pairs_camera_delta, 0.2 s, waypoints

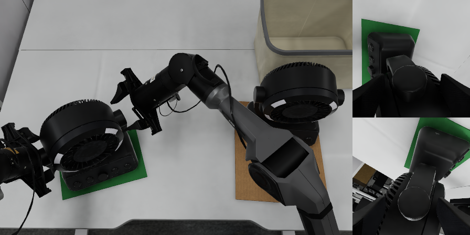R -129 -8 752, -69 41 59, 45 89 -9, 69. L -308 87 708, 6 0 100, -49 -87 3, 74. Camera 854, -2 -45 -89

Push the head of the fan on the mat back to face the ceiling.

R: position x=+4 y=+4 z=+8 rotation rx=+1.2 ry=+0.9 rz=-2.7 grip=+1 | L: position x=-1 y=+7 z=+0 rotation rx=-2.5 ry=+0.1 rz=+0.6 grip=+1
